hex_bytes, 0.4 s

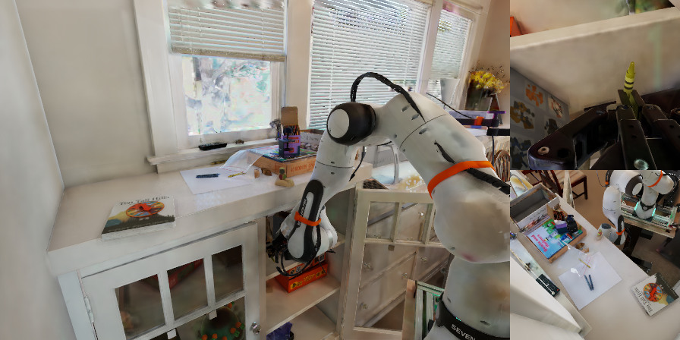R 53 636 882, -40 84 37, -87 -22 -45, 7. Camera 697, -1 29 96, 100 2 0

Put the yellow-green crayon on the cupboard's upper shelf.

7AE91594D7667D7749FF5
